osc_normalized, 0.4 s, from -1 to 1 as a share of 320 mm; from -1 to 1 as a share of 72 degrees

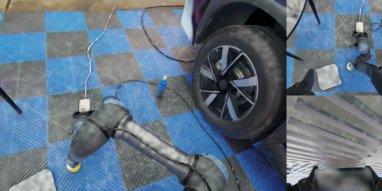R 775 31 20, 78 -10 -61, 13 99 0, 73. L 374 288 753, 45 -2 -89, 0 -100 3, 88. Camera 68 -6 1110, 54 -30 -78, -31 -94 15

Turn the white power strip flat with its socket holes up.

[-0.002, 0.001, -0.012, 0.001, 0.009, 0.001, 0.26, 0.000, 0.000, 0.000, 0.000, 0.000, 0.000, -1.00]
